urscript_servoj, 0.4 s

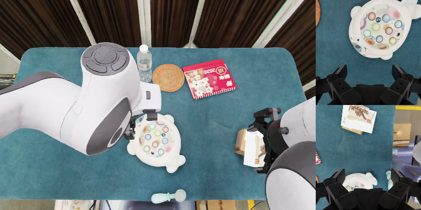R joints 0 -40 -1 -153 -1 112 44, 328 -255 307, -2 0 -100, -100 -1 2, 85. L joints -17 -5 -7 -142 0 137 16, 428 65 189, 1 2 -100, -100 -8 -1, 85. Camera 267 -20 727, 37 0 -93, 3 -100 1
servoj([0.0063, -0.6993, -0.0165, -2.6715, -0.0104, 1.9538, 0.7682]) # right
rq_move(0) # right
servoj([-0.2951, -0.0912, -0.1143, -2.4777, 0.0083, 2.3903, 0.2862]) # left
rq_move(0) # left

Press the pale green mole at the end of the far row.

servoj([-0.3384, 0.0618, -0.1601, -2.4243, 0.0081, 2.4815, 0.1744]) # left
